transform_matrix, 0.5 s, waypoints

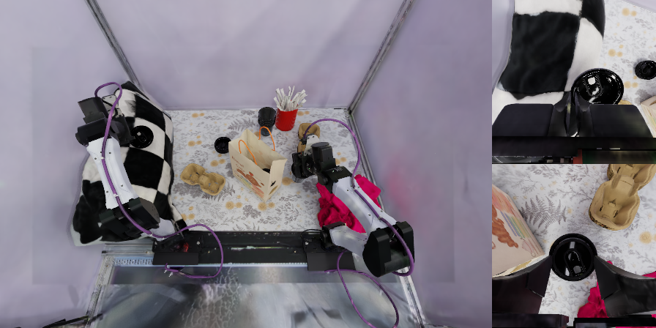R 292 -219 141, 72 21 -67, 28 -96 1, 70. L 316 457 313, 66 22 -71, 32 -95 0, 8. Camera -184 4 957, 51 2 -86, 1 -100 -2
right matrix: 0.639 0.281 0.716 0.292 0.191 -0.960 0.206 -0.219 0.745 0.005 -0.667 0.141; gripper: 0.070
left matrix: 0.676 0.322 0.663 0.316 0.232 -0.947 0.224 0.457 0.700 0.002 -0.714 0.313; gripper: 0.008

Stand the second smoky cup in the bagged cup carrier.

right matrix: 0.636 0.258 0.727 0.269 0.181 -0.966 0.184 -0.219 0.750 0.015 -0.662 0.353; gripper: 0.029
left matrix: 0.675 0.321 0.664 0.316 0.231 -0.947 0.223 0.457 0.701 0.002 -0.713 0.313; gripper: 0.000
